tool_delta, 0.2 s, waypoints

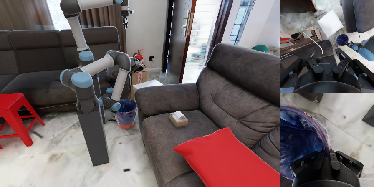R -251 966 1154, 9 99 9, -70 12 -71, 8. L -147 205 1566, 0 100 0, -7 0 -100, 85. Camera 1204, 0 53 85, 100 0 0

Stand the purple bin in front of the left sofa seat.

R501492436500500500492 L500500500500500500501
